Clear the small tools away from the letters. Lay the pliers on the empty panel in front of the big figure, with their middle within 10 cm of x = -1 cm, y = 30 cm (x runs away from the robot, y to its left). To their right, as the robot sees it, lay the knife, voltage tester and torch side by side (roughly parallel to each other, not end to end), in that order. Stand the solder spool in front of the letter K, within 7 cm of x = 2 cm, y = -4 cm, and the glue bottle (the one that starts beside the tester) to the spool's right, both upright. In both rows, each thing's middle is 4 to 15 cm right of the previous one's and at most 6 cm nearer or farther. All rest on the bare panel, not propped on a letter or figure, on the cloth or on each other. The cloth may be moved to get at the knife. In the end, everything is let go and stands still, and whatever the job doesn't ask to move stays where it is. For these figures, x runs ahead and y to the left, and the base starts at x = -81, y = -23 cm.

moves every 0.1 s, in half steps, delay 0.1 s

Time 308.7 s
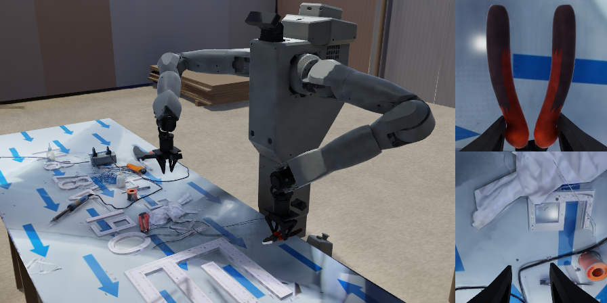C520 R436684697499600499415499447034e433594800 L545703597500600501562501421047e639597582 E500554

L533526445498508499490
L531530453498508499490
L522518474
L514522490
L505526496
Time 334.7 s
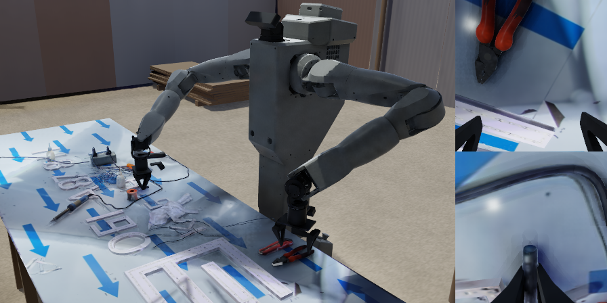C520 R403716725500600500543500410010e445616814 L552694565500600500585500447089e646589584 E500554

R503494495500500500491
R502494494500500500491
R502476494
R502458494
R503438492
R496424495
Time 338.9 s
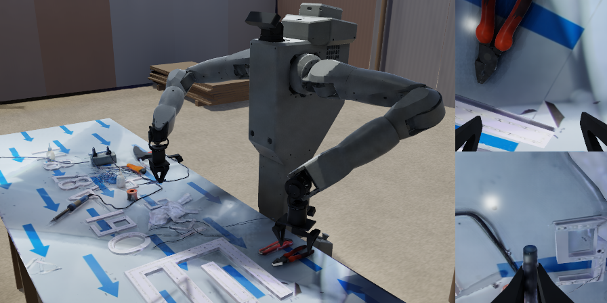C520 R427700706500600500544500410010e442616809 L552694565500600500585500447090e646589584 E500554

R564498449498496499491
R563498451
R565500452
R565502452500496500491
R565502452
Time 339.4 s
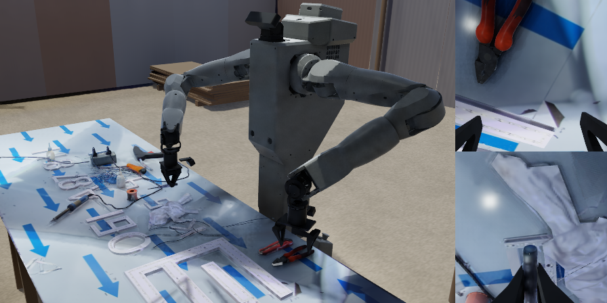C520 R441699694499600499546500411010e440620800 L552694565500600500585500447090e646589584 E500554

R566500450
R564498449e505534453
R563498451498496499491e506536451
R569504452
R565500452
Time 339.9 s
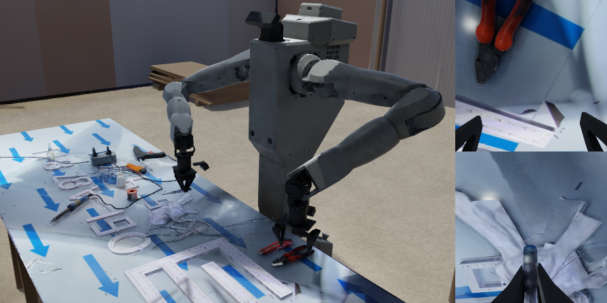C520 R456700683500600500548500412010e440627789 L552694565500600500585500447090e646589584 E500554

R562498449500496500491
R563498448
R566498447
R566500450498496499491
R563500451
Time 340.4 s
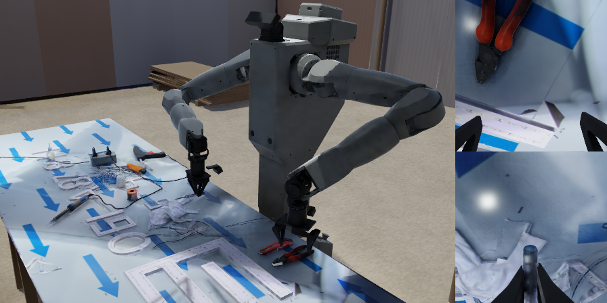C520 R471699671501600499549499413010e441633775 L552694565500600500585500447090e646589584 E500554

R561500451
R561500451499498502491
R565500452e508508429
R566500450500496500491e509506427
R562498449
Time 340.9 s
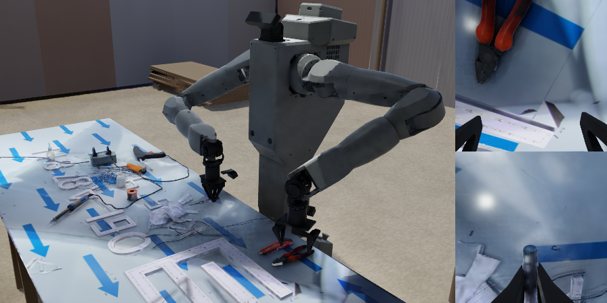C520 R486701662501600500551499414010e444638761 L552694565500600500585500447090e646589584 E500554

R558490445
R559492446497498501491
R560496448
R562496449499496502491
R563496448e524502427
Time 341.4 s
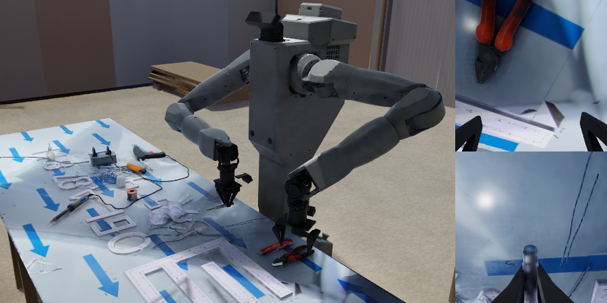C520 R500700649501600499552499415010e448641745 L552694565500600500585500447090e646589584 E500554

R564498449e525500428
R563498451500496500491
R561492447
R560492448
R564494449498498499491
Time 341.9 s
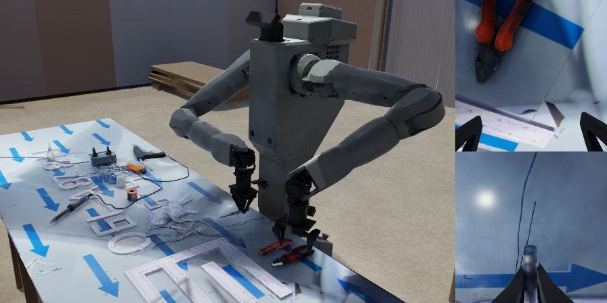C520 R515701639500600500554500416010e455643729 L552694565500600500585500447090e646589584 E500554

R564496449
R563498451499498502491
R565504452e542496436
R567508453498496499491e545496439
R558510455
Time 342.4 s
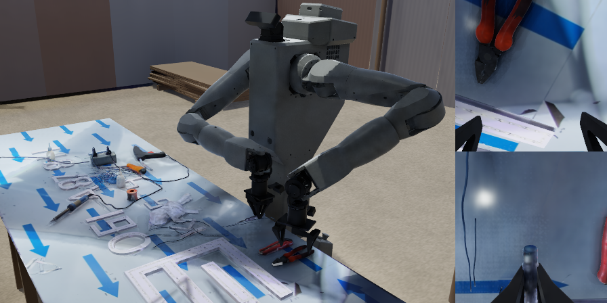C520 R529701627500600500555500417010e465645715 L552694565500600500585500447090e646589584 E500554

R542524465
R527536477
R515528491
R506528499
R499528497e520524510
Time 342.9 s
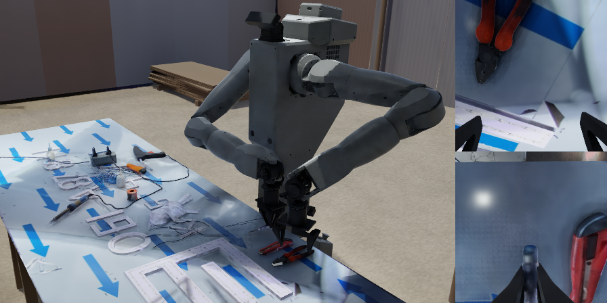C520 R538707621501600500556499417010e473647708 L552694565500600500585500447090e646589584 E500554

R498528496e522528514
R507528504
R503516502
R498510499
R496510495
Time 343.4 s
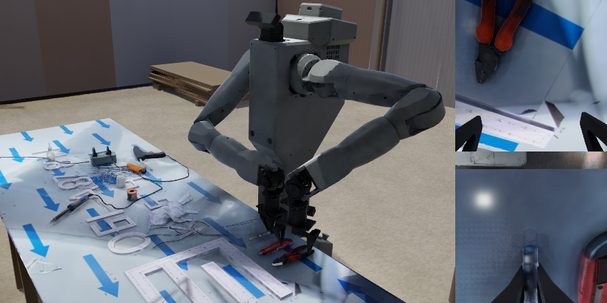C520 R539713622501600500556500417010e476651710 L552694565500600500585500447090e646589584 E500554

R496514495e515518510
R497508498e517518511
R503510502
R501510503
R497508501
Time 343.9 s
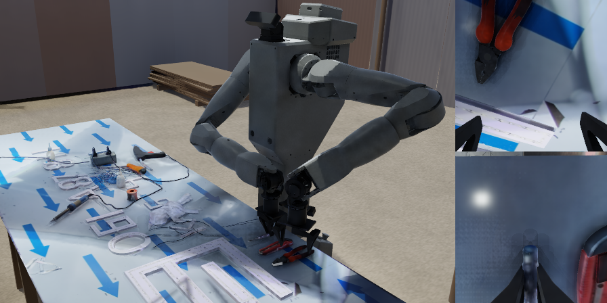C520 R538714620501600499556498417010e478654712 L552694565500600500585500447090e646589584 E500554

R497504501
R499504502499498502518e508508505
R498502499499498502518e508508505
R502504501500500500515
hold
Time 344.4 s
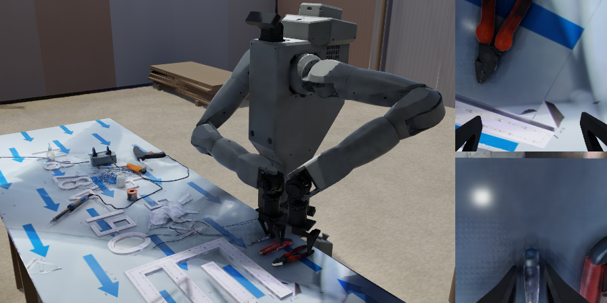C520 R539716621501600499557499418025e479655712 L552694565500600500585500447090e646589584 E500554

R497498498
R497496498
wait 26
R500474500
R500452500
R492428509500502500500
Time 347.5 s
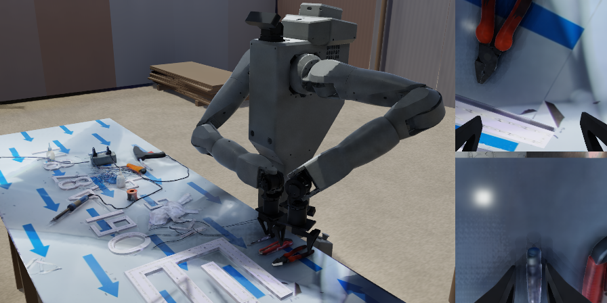C520 R538714622500600499557499418026e478655713 L552694565500600500585500447090e646589584 E500554

R482416520500504500500
R464436534500508500500
R452460545500512500500e433464533
R446480553501514498520e429462542
R439484553501512503520
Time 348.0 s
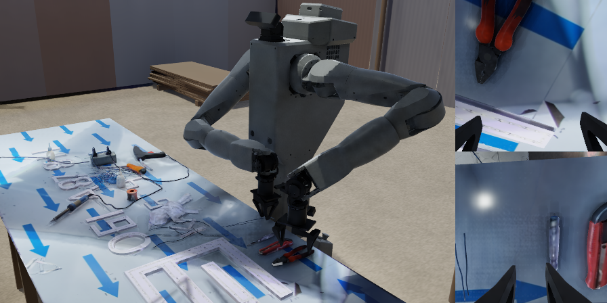C520 R532700629501600500552500414030e469650717 L552694565500600500585500447090e646589584 E500554

R440484552499514502512
R447490556500514500500
R449496555501512498500e447472556
R447496556500512500500e446466558
R442492553499514502500
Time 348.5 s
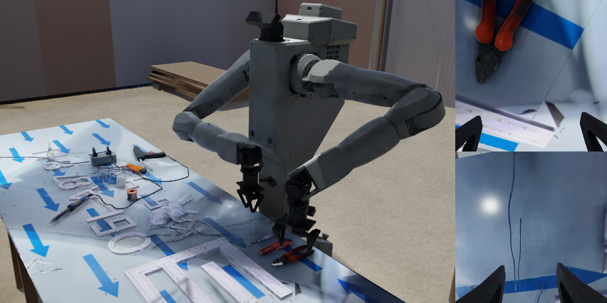C520 R519699642500600501542500409046e457646730 L552694565500600500585500447090e646589584 E500554

R443492551498514499500
R446498553498514499500
R446500558500514500500e465476568
R451498556500514500500e467474565
R448496554500514500500
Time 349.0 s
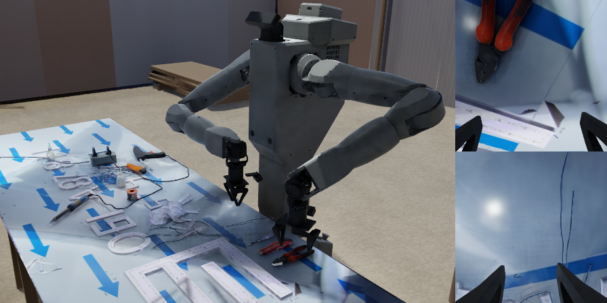C520 R506698654500600499531500405046e448641746 L552694565500600500585500447090e646589584 E500554

R445494555500514500500
R448498557501514498500
R449498555501514498500
R449498555500514500500
R452498555500514500500
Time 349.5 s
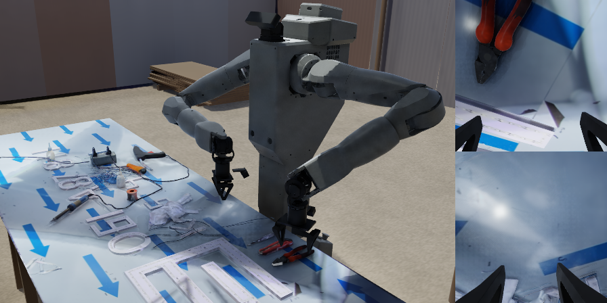C520 R492698667499600500521500402046e443637763 L552694565500600500585500447090e646589584 E500554

R449496555498514499500
R449496555499514497500
R450498558501514498500
R450500558501514498500
R451498556500514500500
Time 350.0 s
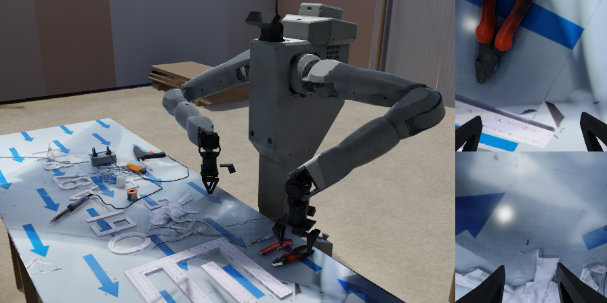C520 R479697680499600500509500400046e441632780 L552694565500600500585500447090e646589584 E500554

R453498558500512500500
R453498558501512498500
R453498558501514498500
R451498556500514500500
R451500556499512497500
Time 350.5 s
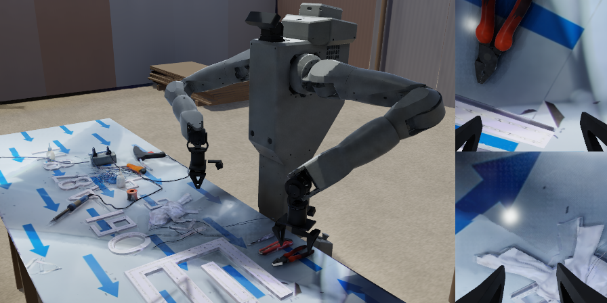C520 R467697693498600500497500400046e442626797 L552694565500600500585500447090e646589584 E500554

R453500558499512497500
R451498556500514500500
R451498556500514500500
R451498556501514498500
R451498556501512498500
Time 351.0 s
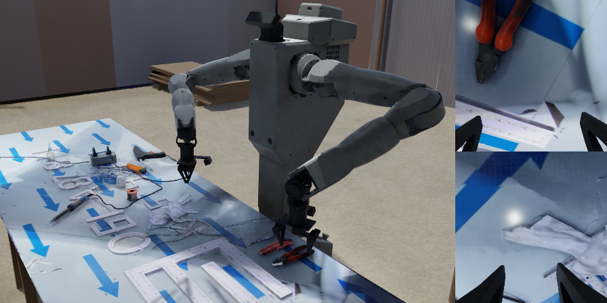C520 R455697706499600499487499401046e445619812 L552694565500600500585500447090e646589584 E500554

R448500557500512500500
R450500558500514500500
R451500556501514498500
R451498556501514498500e525480545
R449498555498514499500e525480542
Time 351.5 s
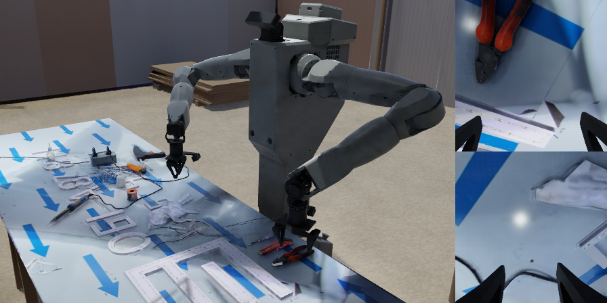C520 R442697719499600500476500403046e449613823 L552694565500600500585500447090e646589584 E500554

R456504557499514497500
R458508564502514497500
R453502558501514498500
R452498555500512500500
R451498556500512500500
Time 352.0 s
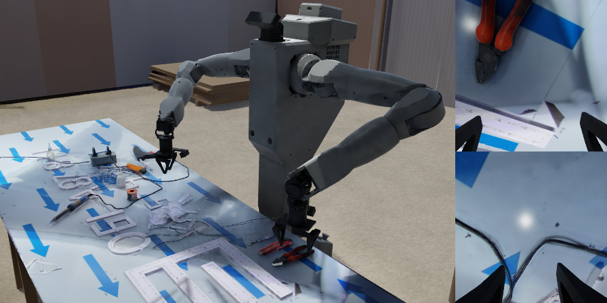C520 R429697732499600500465500406046e454608832 L552694565500600500585500447090e646589584 E500554

R449496555500514500500
R451498554501514498500
R451500554500514500500
R451498554498514499500
R452498555498512499500
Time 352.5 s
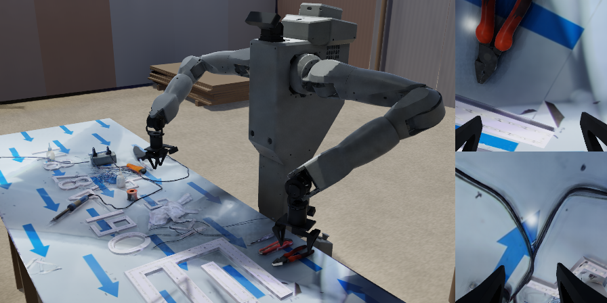C520 R417697745499600500455500411046e457603838 L552694565500600500585500447090e646589584 E500554

R449498555500512500500
R449498553500514500500
R450498551498514499500
R449498553498512499500
R448498554500512500500
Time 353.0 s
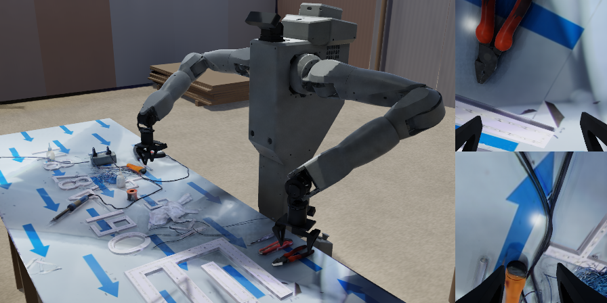C520 R404697758500600500445500416046e460600841 L552694565500600500585500447090e646589584 E500554

R450500551500512500500
R451502549498512499500
R452502548497512501500
R454500544499510502500
R469498530500506500500
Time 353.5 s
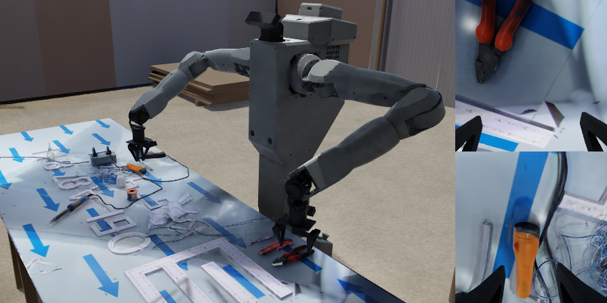C520 R392698772500600500437500422046e461599842 L552694565500600500585500447090e646589584 E500554

R477500521498504499500
R480502516498504499500
R483502515
R482500512498504499500
R487500508
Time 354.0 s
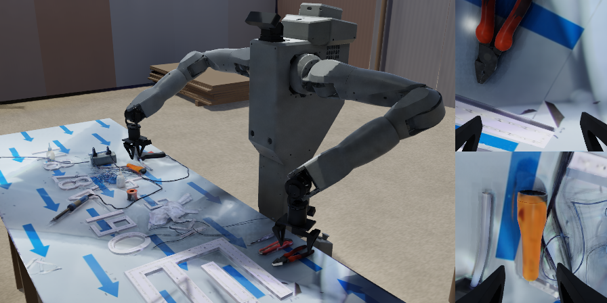C520 R386699779500600501434501425046e461598842 L552694565500600500585500447090e646589584 E500554

R490500505
R490500505
R491500503497502501500
R490500505
R496500499
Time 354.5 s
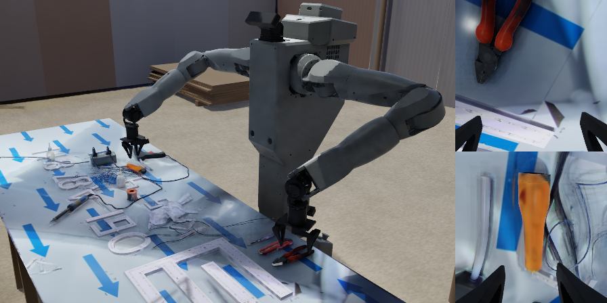C520 R383699782500600501432501426046e461598842 L552694565500600500585500447090e646589584 E500554

hold
R500498493
R500498493
R501498496
R501498496
R499498497e503508499
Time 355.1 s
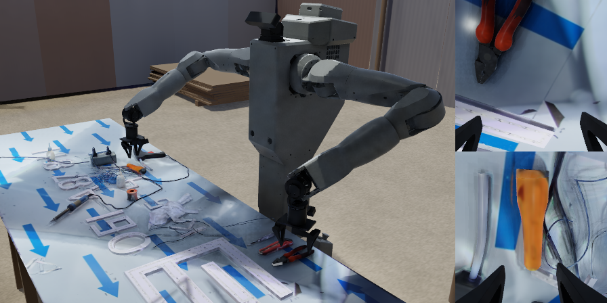C520 R382699783500600500432500427046e461598842 L552694565500600500585500447090e646589584 E500554

hold
R507504504
R511510509
R497494501
R493490496
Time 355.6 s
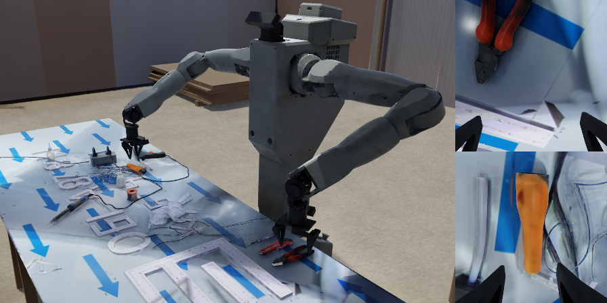C520 R383700782500600500432500427046e461599842 L552694565500600500585500447090e646589584 E500554

R497492498
hold
hold
hold
hold
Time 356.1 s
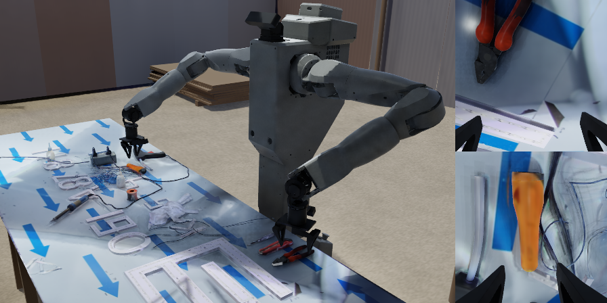C520 R382699782499600499432499427046e461599842 L552694565500600500585500447090e646589584 E500554

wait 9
R509514494
R518530488502496501500
R519546489
R513554487
R509558494
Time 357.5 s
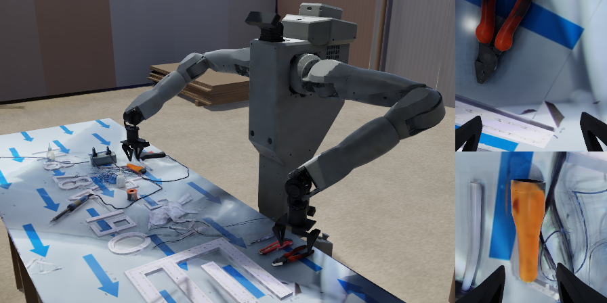C520 R384703780499600499433499425046e460601842 L552694565500600500585500447090e646589584 E500554

R503556499
R502538501
R501522498
R498508499
R497500501
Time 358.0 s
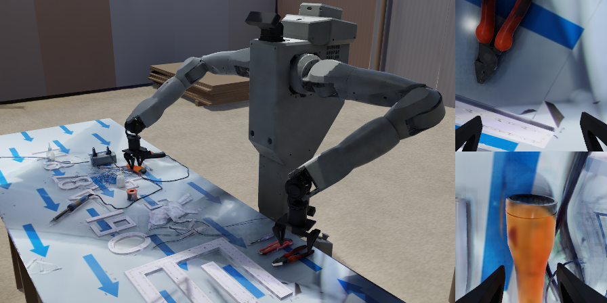C520 R385713780499600500434499425046e459605839 L552694565500600500585500447090e646589584 E500554

R500498500500500500460
R500500500500500500460
R500500500500500500468
R498498499500500500475
R498498499500500500475
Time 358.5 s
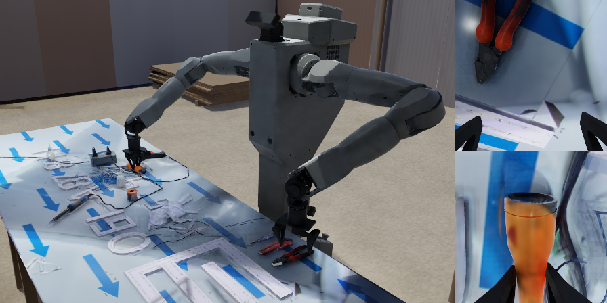C520 R385713780499600500433499425026e459605839 L552694565500600500585500447090e646589584 E500554

R500500500500500500475
R500480500
R500462500
R498440499
R497426501
R490442505
R489468502
R497490501
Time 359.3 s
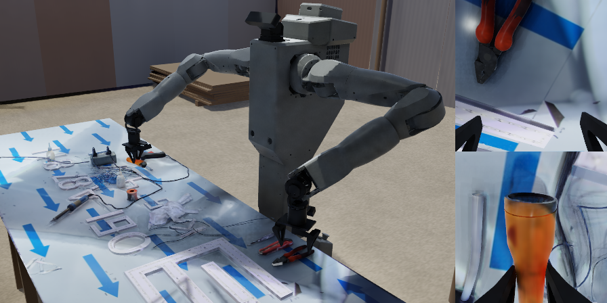C520 R385704779499600500434500425026e460601841 L552694565500600500585500447090e646589584 E500554

R500494500
R502496501
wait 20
R514494483500498500490
R529490466500494500490
R546488449498490499490
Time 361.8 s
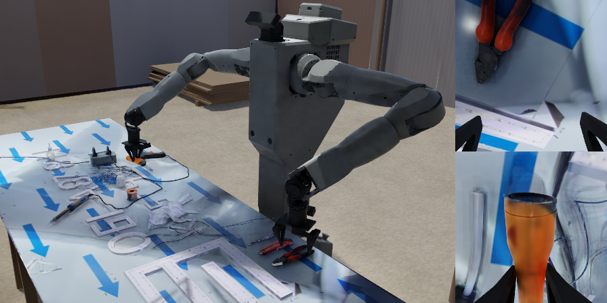C520 R386703778499600500434499425026e461600842 L552694565500600500585500447090e646589584 E500554

R549488444500488500490
R547488447500488500490
R549492446500486500490
R548494445499486502490
R548496445499486502490
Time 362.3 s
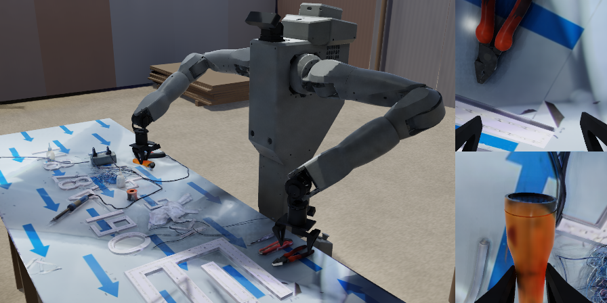C520 R398701765500600499441499419026e460601842 L552694565500600500585500447090e646589584 E500554

R549496444500486500490
R551498440500484500490
R549498439500484500490
R549498439500484500490
R548498441499484502490
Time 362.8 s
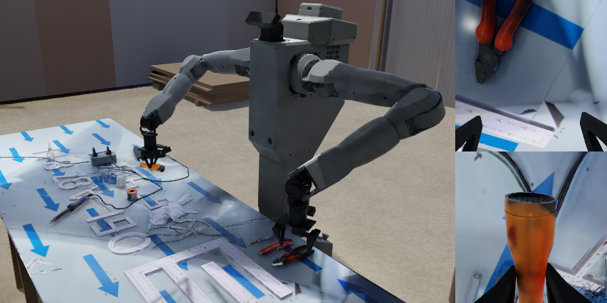C520 R411701752500600500451500413026e459603839 L552694565500600500585500447090e646589584 E500554

R548498441499484502490
R548496441500484500490
R549496439500484500490
R548496438499484502490e492534476
R548496438499484502490e493536474
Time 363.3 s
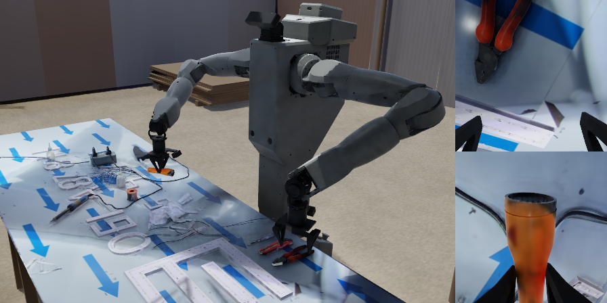C520 R423701738500600500463500407026e456608834 L552694565500600500585500447090e646589584 E500554

R555502438500484500490
R564508442499484497490
R559502438498484499490
R551498440499484502490
R548498441500484500490
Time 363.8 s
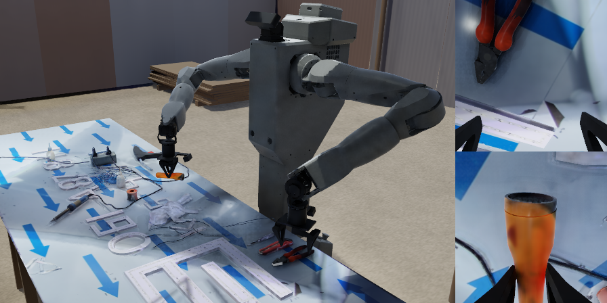C520 R435701725500600500475500403026e453616827 L552694565500600500585500447090e646589584 E500554

R550496437498484499490
R552496436497484501490
R550496437497486501490
R550494437499484502490
R549494436499484502490
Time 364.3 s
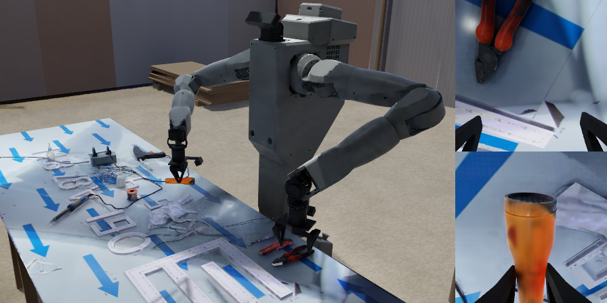C520 R447701711500600500486500401026e450624817 L552694565500600500585500447090e646589584 E500554

R550494435497484501490e493538445
R550494435497484501490e494538443
R552498439498484499490
R554498440498484499490
R552496439499484502490
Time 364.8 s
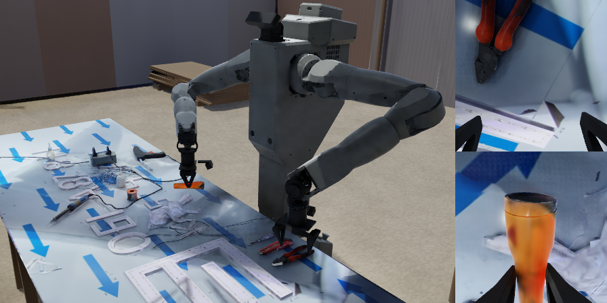C520 R459700697500600500499500400026e448632804 L552694565500600500585500447090e646589584 E500554

R552498439500484500490
R548494434497486501490
R548494434497484501490
R549494436499484502490e485506424
R547494435499484502490e484498422
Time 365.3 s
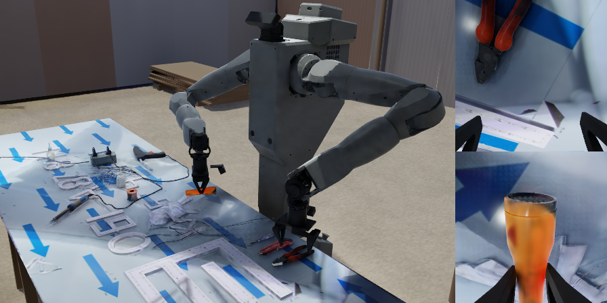C520 R472701684501600500512500401026e447639789 L552694565500600500585500447090e646589584 E500554

R544490433496486502490
R543488430496486502490
R548492438499484502490
R549494436497484501490e493494416
R553496437498484499490e493490416
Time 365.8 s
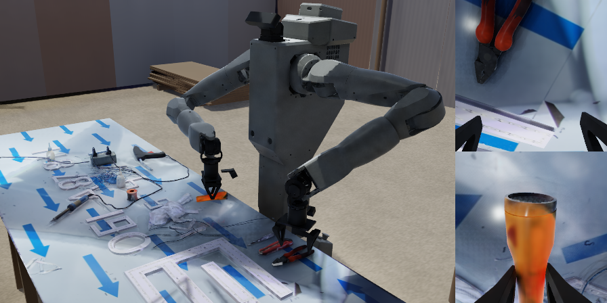C520 R484701671500600500523500403026e446642771 L552694565500600500585500447090e646589584 E500554

R545490434497484501490
R544486429496486502490
R550492435499484502490
R552494439499484502490
R552496439497484501490e512492419
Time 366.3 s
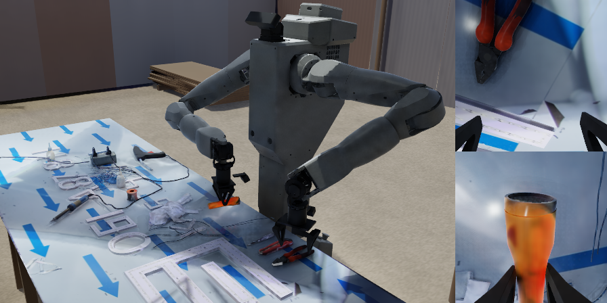C520 R496701656501600500534500406026e447642753 L552694565500600500585500447090e646589584 E500554

R550494437497484501490e512488419
R547490435499482502490
R550490435497484501490
R554492435498484499490
R554494440498484499490
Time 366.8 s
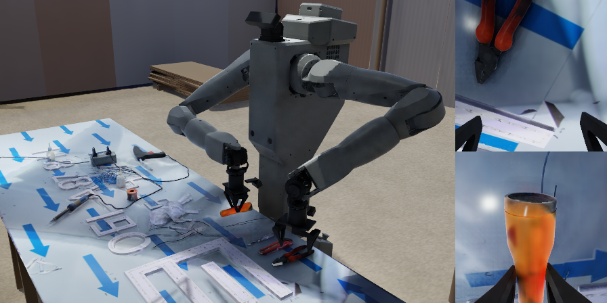C520 R508701643500600500546500411026e452642735 L552694565500600500585500447090e646589584 E500554

R550510442500484500490
R543522449499486502490
R537526458499488502490
R524512475498494499490
R512516486
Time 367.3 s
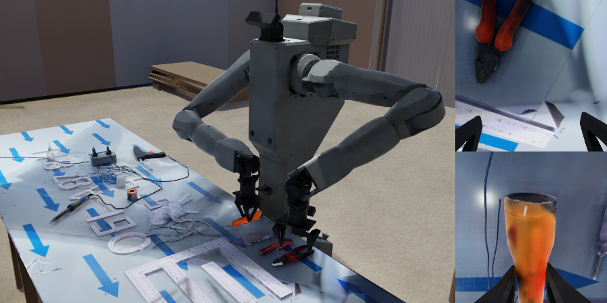C520 R518705631500600500555501416026e459643722 L552694565500600500585500447090e646589584 E500554

R506524494
R501528496
R501524498
R501512498e514518507
R499510497e515520510
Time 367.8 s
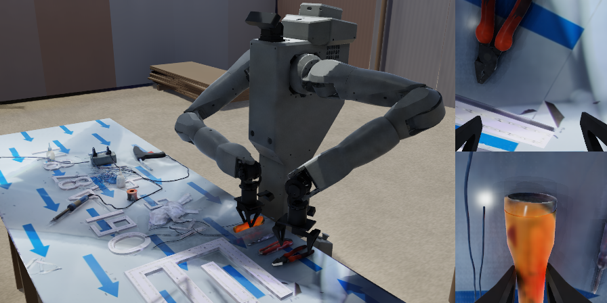C520 R518710630500600500555500416026e461645722 L552694565500600500585500447090e646589584 E500554

R504514501
R502516501
R497508498
R497506498
R498508496
